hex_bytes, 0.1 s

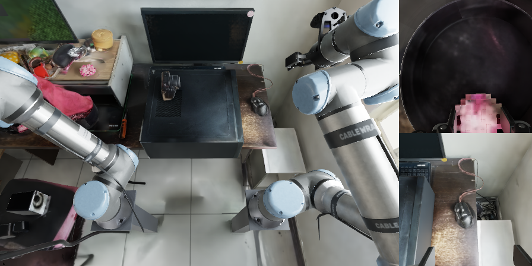R 339 495 523, 1 87 49, 100 -1 0, 88. L -889 892 530, -10 98 18, 87 0 50, 53. Camera 926, 0 87 49, 100 0 0

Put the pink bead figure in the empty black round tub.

8008008008008008000007FA7FE800800800800455
